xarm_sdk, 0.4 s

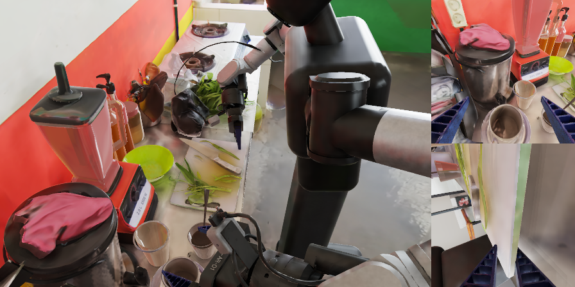R 201 -194 30, -15 85 -50, 1 -50 -87, 23. L 246 409 303, 88 -39 -28, -41 -91 -1, 103. Camera 138 718 823, 12 -75 -64, -99 -16 -1
right.set_servo_cartesian([201.4, -194.4, 30.5, -119.8, 3.7, 8.0])
right.set_gripper_position(190)
left.set_servo_cartesian([246.0, 409.0, 303.2, -178.2, -74.0, -25.8])
left.set_gripper_position(850)

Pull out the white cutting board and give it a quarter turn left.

right.set_servo_cartesian([202.4, -197.2, 27.4, -120.4, 3.7, 7.9])
right.set_gripper_position(88)
